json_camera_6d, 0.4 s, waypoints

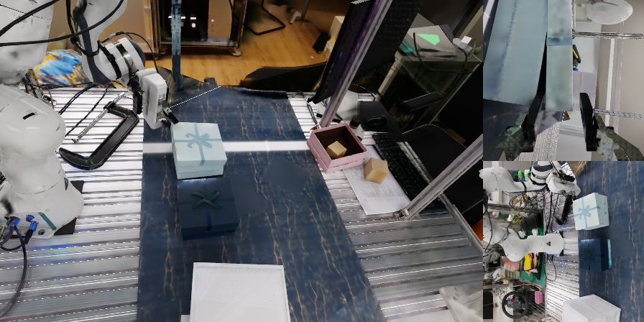R -216 -115 956, 63 72 -28, 31 -56 -77, 36. Camera 773, 15 -65 -74
{"arm": {"position": [-0.216, -0.115, 0.956], "rotation": [0.711, -0.402, 0.577, 0.306, -0.563, -0.768], "gripper": 0.036}}

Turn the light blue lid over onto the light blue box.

{"arm": {"position": [-0.234, -0.140, 0.957], "rotation": [0.664, -0.414, 0.623, 0.392, -0.517, -0.761], "gripper": 0.037}}
